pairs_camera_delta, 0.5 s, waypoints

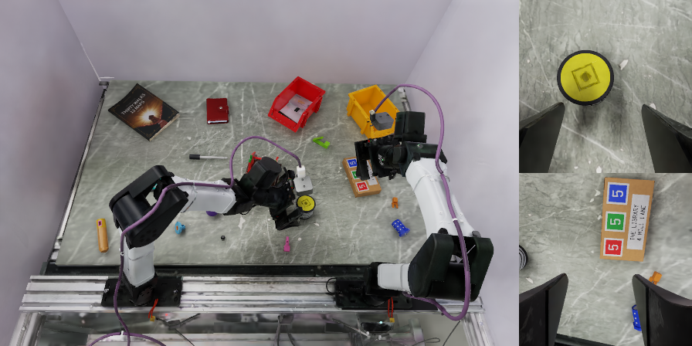R 308 -11 956, -18 -5 98, 96 -22 17, 71. L 103 105 989, 83 21 52, 13 82 -55, 83. Camera 953, 3 -52 -85

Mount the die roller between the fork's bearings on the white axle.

R: position x=+0 y=+0 z=+0 rotation rx=-0.1 ry=+0.1 rz=+0.0 grip=-1 | L: position x=+10 y=-18 z=+7 rotation rx=+2.8 ry=+0.2 rz=-2.5 grip=+1
